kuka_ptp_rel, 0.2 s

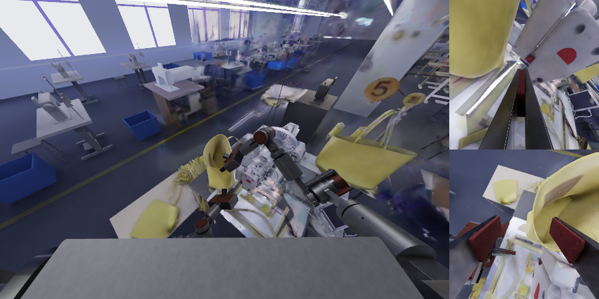R joints 149 -88 -126 -70 57 91 -25, 514 1 332, 11 54 -83, 93 -35 -10, 62. L joints -81 -96 154 -84 63 36 -99, 434 -50 175, 75 -51 -42, -22 -80 56, 0. Torso joints 364. Base. Camera 59 -3 932, 70 0 -71, -1 -100 0

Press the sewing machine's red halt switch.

R: GRIP(60.1)
L: PTP_REL {A1 -3.57, A2 -4.76, A3 -2.74, A4 10.86, A5 6.18, A6 -3.69, A7 -7.57}
SET_base({forward 0.0, left 0.0, turn_left 0.05})
